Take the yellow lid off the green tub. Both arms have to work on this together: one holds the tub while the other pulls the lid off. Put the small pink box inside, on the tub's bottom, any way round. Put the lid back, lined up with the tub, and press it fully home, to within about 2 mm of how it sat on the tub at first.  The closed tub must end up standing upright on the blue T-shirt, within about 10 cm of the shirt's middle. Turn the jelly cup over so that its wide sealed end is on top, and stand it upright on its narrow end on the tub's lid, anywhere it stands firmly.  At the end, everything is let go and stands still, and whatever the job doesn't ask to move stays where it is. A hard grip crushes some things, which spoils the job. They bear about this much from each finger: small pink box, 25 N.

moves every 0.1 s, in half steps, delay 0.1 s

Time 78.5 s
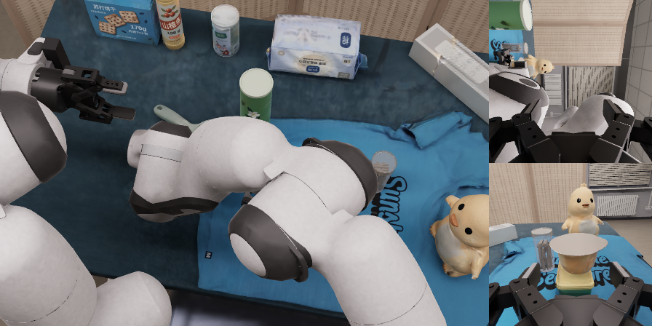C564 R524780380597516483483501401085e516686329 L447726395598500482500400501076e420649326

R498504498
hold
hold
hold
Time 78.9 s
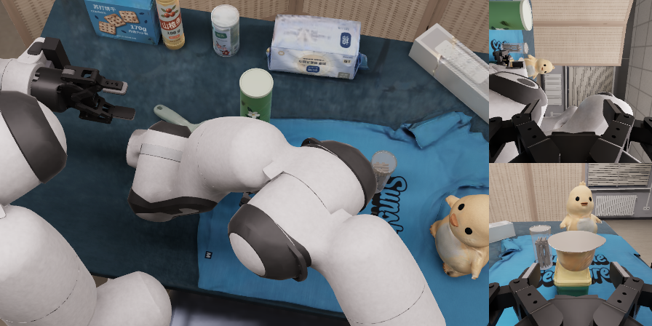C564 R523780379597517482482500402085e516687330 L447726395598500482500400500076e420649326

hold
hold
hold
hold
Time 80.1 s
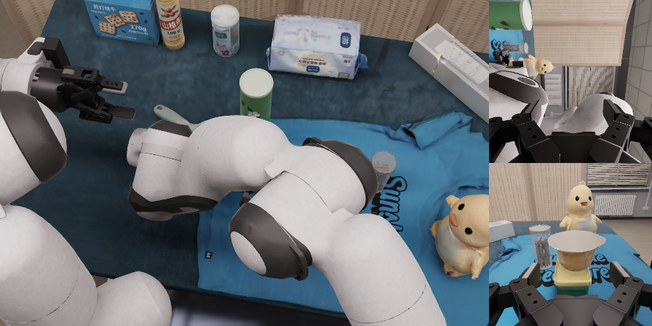C564 R524781379597517482482500402085e516687330 L447726395598500482500400500076e420649326

hold
hold
hold
hold
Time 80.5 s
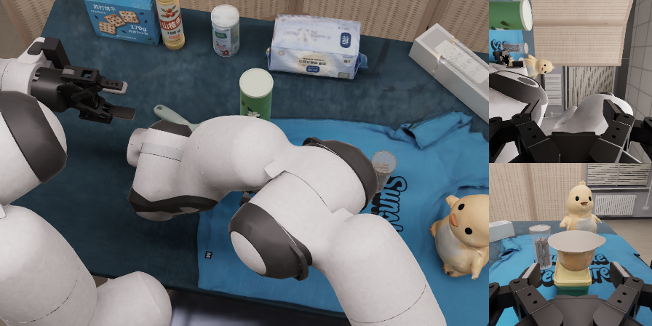C564 R524781379597517482482500402085e516687330 L447726395598500482500400500076e420649326

done
